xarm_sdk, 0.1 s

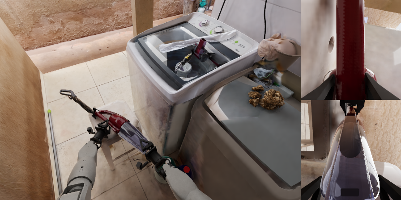R 456 228 -304, 51 83 -22, 7 21 98, 74. L 549 527 -372, 99 4 -16, 15 16 97, 40. Base. Head 20 50. Camera 136 76 531, 60 21 -77, 33 -94 0
right.set_servo_cartesian([456.1, 227.7, -303.5, 102.5, 2.9, 148.9])
right.set_gripper_position(695)
left.set_servo_cartesian([548.5, 527.2, -371.7, 99.2, 9.0, 93.9])
left.set_gripper_position(381)
base.move(0.0, 0.0, 0.0)
head.move(19.7, 50.1)

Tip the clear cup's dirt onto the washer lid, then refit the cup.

right.set_servo_cartesian([462.0, 234.5, -301.2, 102.3, 2.8, 150.0])
right.set_gripper_position(313)
left.set_servo_cartesian([547.5, 531.1, -370.7, 99.1, 8.9, 94.1])
left.set_gripper_position(0)
